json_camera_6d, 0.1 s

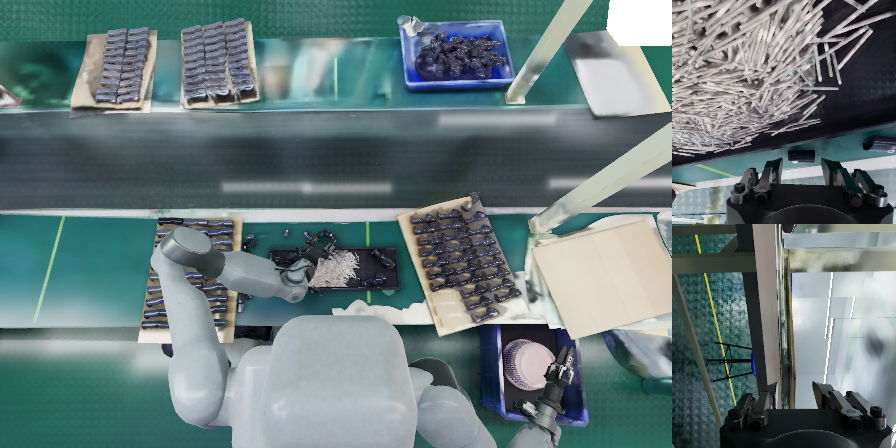R 746 406 1189, 50 -82 29, -1 -34 -94, 39. L -24 37 1338, 39 -50 78, -88 -44 17, 44. Camera 1285, -1 -33 -94
{"right": {"position": [0.746, 0.406, 1.189], "rotation": [-0.864, -0.470, 0.179, -0.012, -0.337, -0.941], "gripper": 0.039}, "left": {"position": [-0.024, 0.037, 1.338], "rotation": [-0.255, 0.751, 0.609, -0.885, -0.436, 0.167], "gripper": 0.044}}

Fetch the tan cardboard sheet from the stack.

{"right": {"position": [0.746, 0.406, 1.189], "rotation": [-0.865, -0.469, 0.180, -0.012, -0.338, -0.941], "gripper": 0.040}, "left": {"position": [-0.029, 0.041, 1.322], "rotation": [-0.260, 0.749, 0.609, -0.883, -0.440, 0.165], "gripper": 0.044}}
